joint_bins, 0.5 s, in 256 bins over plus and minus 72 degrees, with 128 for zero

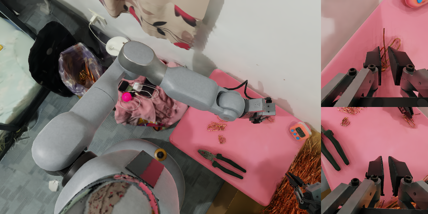R joints -138 20 101 102 42 -11 -70, 344 -407 790, 36 61 -71, 86 -51 0, 11. L joints -7 -85 66 -79 -83 28 -23, 533 -273 661, 42 -62 -67, -83 -56 0, 14. Camera 154 7 1669, 14 10 -98, 58 -81 0

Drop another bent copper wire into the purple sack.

128 128 128 128 128 128 128 31 128 128 128 128 128 128 128 0
